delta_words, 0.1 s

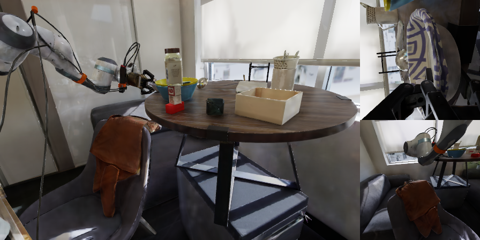R -128 167 939, 92 26 -29, -25 97 8, 35. Camera 186, -2 36 93, 100 5 0

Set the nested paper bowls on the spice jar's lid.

R left 2 up 1 tipaway 0 close 1
